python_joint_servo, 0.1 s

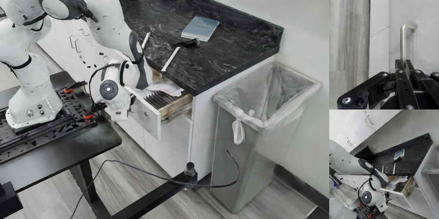R joints -66 40 28 -146 93 161 -59, 336 -97 -127, 42 46 -78, 86 6 50, 9. Camera -127 -1060 762, 43 63 -65, 82 -57 0
arm.servo_j([-1.149, 0.698, 0.494, -2.552, 1.631, 2.803, -1.022])
arm.gripper.move(0.009)

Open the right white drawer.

arm.servo_j([-1.162, 0.698, 0.485, -2.563, 1.624, 2.792, -1.032])
arm.gripper.move(0.000)
